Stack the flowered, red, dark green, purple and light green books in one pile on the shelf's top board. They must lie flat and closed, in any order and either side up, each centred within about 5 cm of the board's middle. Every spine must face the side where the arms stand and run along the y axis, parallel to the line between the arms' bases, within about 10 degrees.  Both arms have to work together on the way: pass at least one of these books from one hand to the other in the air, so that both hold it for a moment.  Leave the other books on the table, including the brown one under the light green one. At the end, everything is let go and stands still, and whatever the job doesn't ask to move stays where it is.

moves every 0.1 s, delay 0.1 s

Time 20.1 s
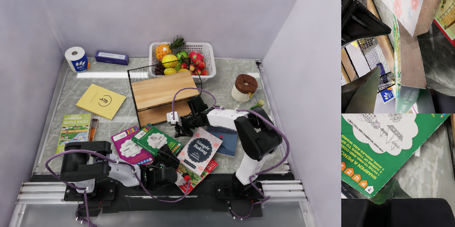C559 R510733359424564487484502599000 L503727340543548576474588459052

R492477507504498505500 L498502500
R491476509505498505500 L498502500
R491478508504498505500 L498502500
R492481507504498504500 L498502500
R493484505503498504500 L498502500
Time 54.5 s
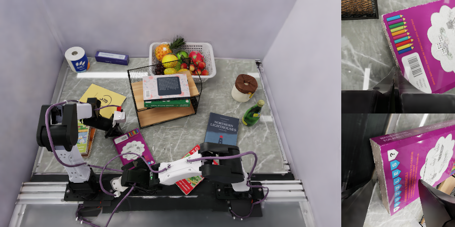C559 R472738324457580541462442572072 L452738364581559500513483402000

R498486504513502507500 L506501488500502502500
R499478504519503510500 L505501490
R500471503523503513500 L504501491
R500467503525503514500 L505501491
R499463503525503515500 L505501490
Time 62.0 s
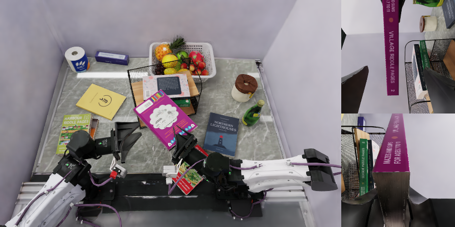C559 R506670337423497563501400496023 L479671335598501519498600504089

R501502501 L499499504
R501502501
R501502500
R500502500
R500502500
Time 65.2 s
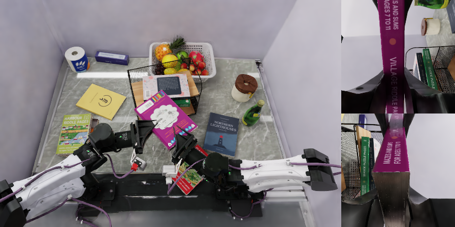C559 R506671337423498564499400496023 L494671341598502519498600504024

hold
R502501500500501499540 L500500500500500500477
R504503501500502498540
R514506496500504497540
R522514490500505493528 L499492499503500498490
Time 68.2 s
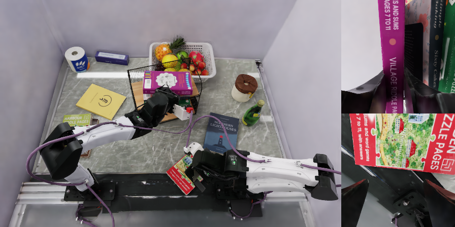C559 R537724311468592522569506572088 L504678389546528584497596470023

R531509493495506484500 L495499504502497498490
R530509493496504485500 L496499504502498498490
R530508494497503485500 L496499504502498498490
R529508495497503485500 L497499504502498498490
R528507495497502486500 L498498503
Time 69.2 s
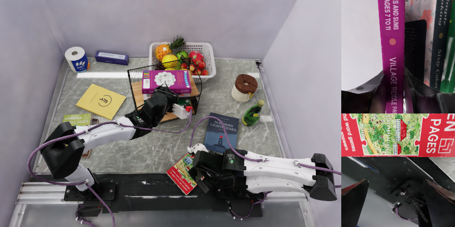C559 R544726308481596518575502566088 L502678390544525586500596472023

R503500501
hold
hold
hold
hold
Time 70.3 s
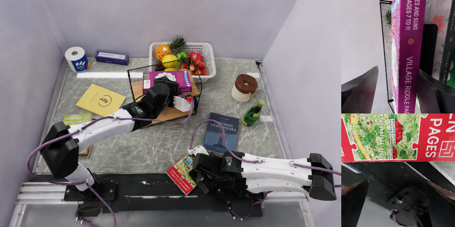C559 R545732309482596519575501566088 L503674391545536582506590457058

R490519507 L495527472480500506500
R487514510 L496525467486500506500
R483510512500501501500 L498518461490500505500
R480507511499503501500 L498511456493501505500
R476504509499508502500 L496508461495501504500
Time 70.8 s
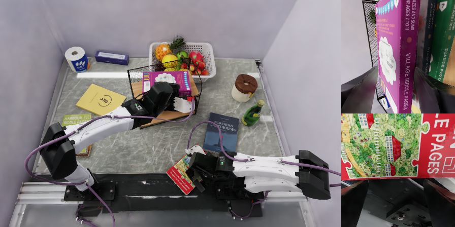C559 R543738312484597520577499564088 L504677384545547576505583445058

R470499509500514504500 L494507469495501504500
R465497509502519506500 L492515479494500506500
R464497509502523506500 L492522485493500508500
R465499509503524505500 L493526487492500509500
R466500509503523505500 L493526487492500509500
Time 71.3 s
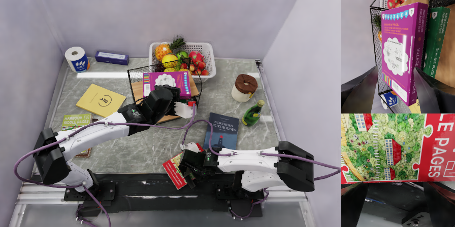C559 R537739314490598519585498552088 L505672378548543576509584447058

R467501509503523504500 L493526487492501509500
R469502511502523504500 L493526487492501509500
R471501512503524503500 L493524488493501509500
R473501513503524503500 L493519491494501508500
R474500515503524502500 L494513494496500506500
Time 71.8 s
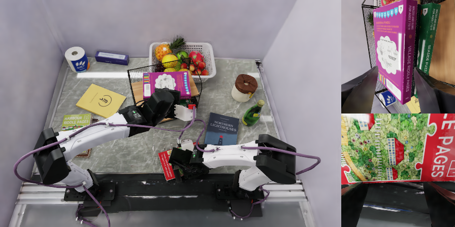C559 R527740316495597522596498529088 L504675377547547575506583444058

R476500516502523501500 L495508497497500504500
R480500517502522501500 L497504499
R484500516501520500500
R492500513501516499500
R497500509501512497500 L501498501
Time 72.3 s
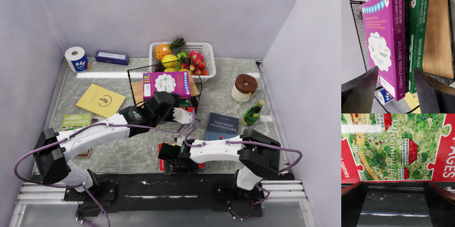C559 R516739321499597524600500503088 L502679375544553572501580441058

R504495501501507496500 L501497501
R509489495501503494500 L501497501
R511480493503494492500 L501497501
R510472493504485490500 L501497501
R505472494507472488500 L501498501
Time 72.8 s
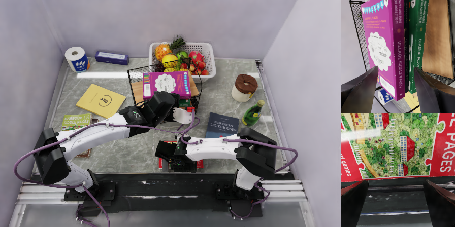C559 R516737322504597525600497497088 L502679375544553572501580441058

R503475498508463485500 L501498501
R504482501510455481500 L500500500500500500500
R506488503510451477500 L499503498498500501500
R507493504511448473500 L504507493493501503500
R506494505511447472500 L508511487488502505500
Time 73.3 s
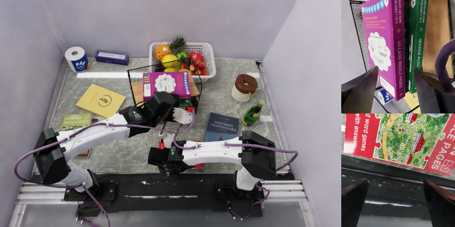C559 R513729321504593536591481538088 L502679375544553572501580440058

R504492506511448472500 L523515477479504509500
R502490506511449472500 L537522468471506512500
R500490506511452473500 L545539458463506516500
R500490505511454473500 L542555449458505521500
R500491504510460476500 L528573447455500525500
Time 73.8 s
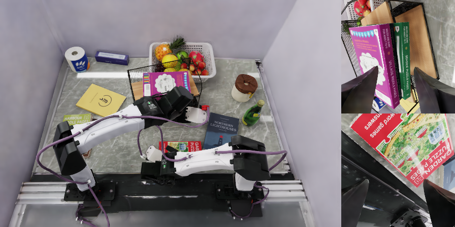C559 R512727321505587549546454576088 L516680368544570556493565424058

R499491504509465478500 L517583446455496528500
R499493503507475483500 L500587454459492528500
R499495502505482487500 L490584461463489527500
R501497501504489492500 L480575471469488524500
R502498500503494495500 L477565480474488522500
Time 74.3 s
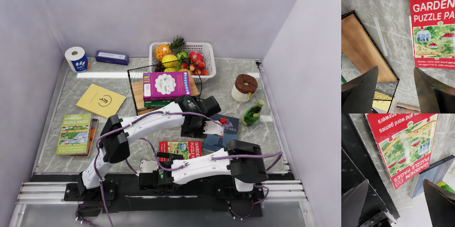C559 R511725322503583556510444582088 L526707356519596520485523404058

R502499500502496496500 L475552492480490518500
R502499500502497497500 L474543504484491515500
R502499500502497497500 L476531516489494511500
R502499500502497497500 L480523523492496508500
R502499500502497497500 L485516520494498505500
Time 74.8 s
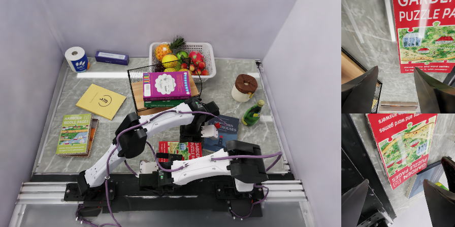C559 R511725322503582557507443582088 L521725357502600504495504400058

R502500500501498497500 L488513514495500504500
R502501500 L488511504495501505500
L491509499495502505500
L492509496495502505500
L491509496494502505500
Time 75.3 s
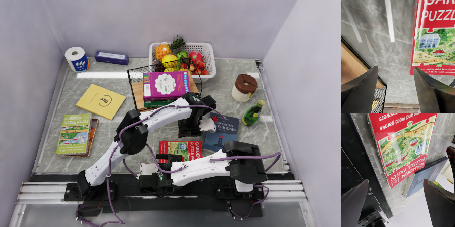C559 R512725322504581558504442581088 L520726363503600504498504400058

L490510495494502505500
L490510495494502505500
L491509496495502505500
L493506497497501504500
L496502499
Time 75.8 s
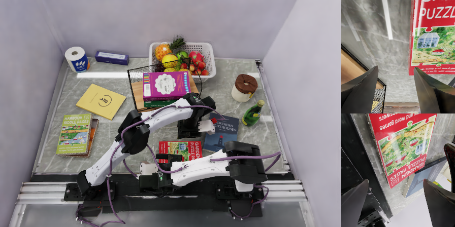C559 R512725322504581558504441581088 L519728362500600501496501400058

L498498500
L500497500
L501497501
L501498501
L501498501
L501498501
L501498501
L501498501
L501498501
L501498501
L501498501
L501498501
L501498501
L501498501
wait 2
R502514502500497503476 L503505501501498498460
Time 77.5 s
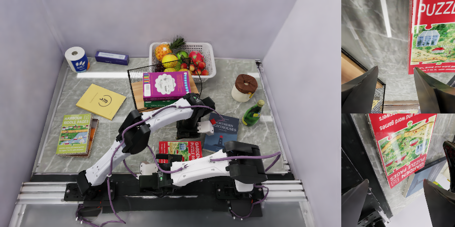C559 R512725322504581558504441581088 L517729361498600499496499400058

R504528504500494506476 L506512502501496497460
R510536505500493504483 L505518501501495498460
R511533506500494504500 L504522499500495499480
R501522507500497505500 L502524498500495499485
R497517508500499505500 L501525497500496500500
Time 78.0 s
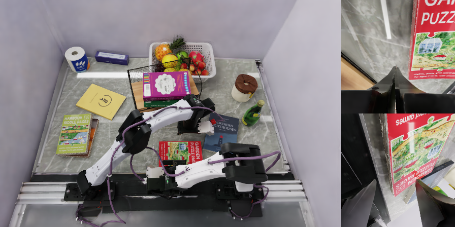C559 R517735322503581558497442581064 L519732362500600500498500400001

R497513509500500504500 L500526497499497500500
R501513510 L502523498
R506512510 L502520495500498500500
R507510508500501498500 L501518491
R506508506 L500515483
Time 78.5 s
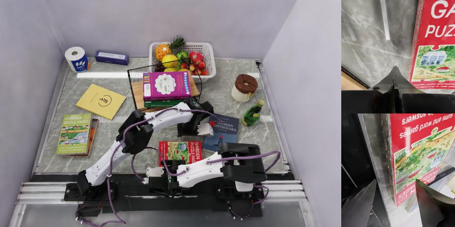C559 R516738324498581558498442581064 L518738362500600500501500400000

R506506504 L500511477499498501500
R505505504 L502506473
R505504504 L505499471
R506502505502503500500 L506497473
R507501505504503500500 L505497476500500499500
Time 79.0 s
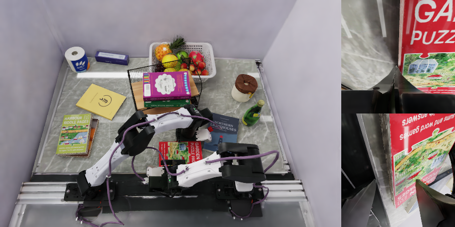C559 R516739324499581558498442581064 L517742356497600499503499400000

R507494504509503500500 L504498481
R507489503514504500500 L503499483
R507484501520504501500 L501500485
R506479500524502501500 L501499485
R504477500526502501500 L502499485
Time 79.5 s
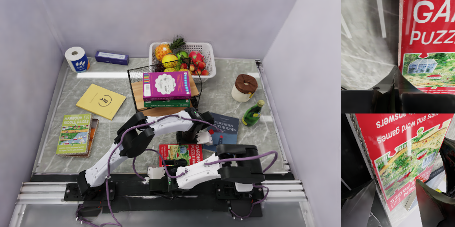C559 R518737325500575566500434575064 L517742353498600499504499400000

R501476500526502503500 L502499485
R498478500526502504500 L502499483
R499479500526501504500 L503500481
R498481501525500503500 L503500476
R498483502524500503500 L503500471
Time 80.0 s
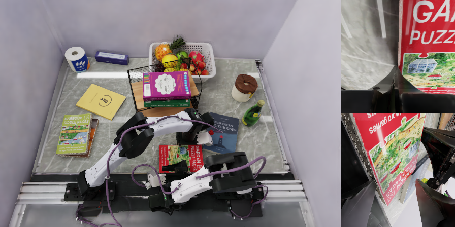C559 R518734323501556583500417556064 L517741352498600500504500400000

R497485503520499502500 L503500465
R497488504517499502500 L504501460
R497489504512498502500 L503501456495501500500
R497490505509498502500 L503501452493501500500
R496490506508498502500 L501501452491502501500
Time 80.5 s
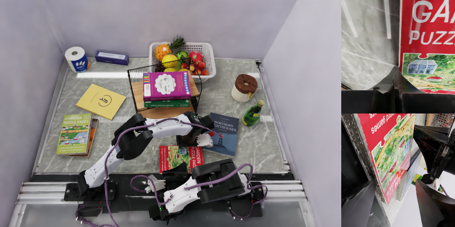C559 R518733321501544590499410544064 L517741352499600507504507400000

R496490507507499502500 L500501453490503502500
R496490507507499502500 L497497460488503503500
R497490507507499502500 L495493467487503505500
R496490507507499502500 L495486470487503505500
R496490507507499501500 L495481473487502504500
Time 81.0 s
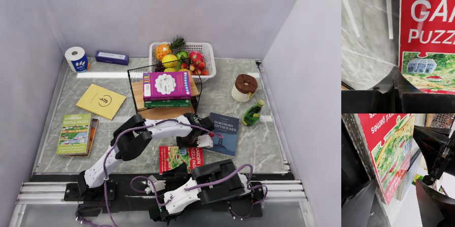C559 R518733321500544590499410544065 L518740351499600508504508400000

R497490507507499501500 L494484477488502504500
R498491505505499501500 L493487483492502504500
R499493502503499500500 L495489489495502504500
R500496500 L497492492497501502500
L499492494
